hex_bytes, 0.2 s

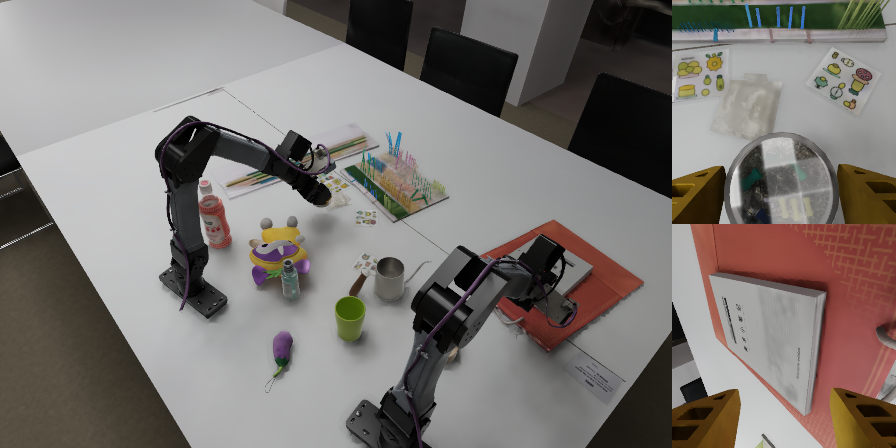R 461 841 674, 50 72 48, -57 69 -44, 48. L -42 858 1047, 58 74 35, 53 -1 -85, 60. Camera 956, 0 69 73, 100 0 0

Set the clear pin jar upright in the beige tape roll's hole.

8008008008008008007B08229327E676B7E489B79F
